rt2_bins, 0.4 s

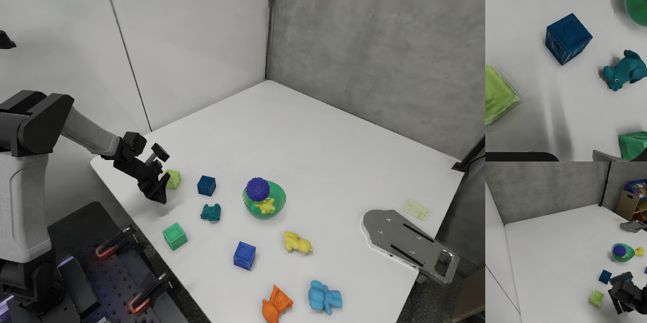R 345 154 69, 49 -29 -82, -19 -96 22, 68. Camera 168 -418 741, 52 50 -69, 70 -71 1

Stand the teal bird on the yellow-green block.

0 138 115 120 121 88 89 17
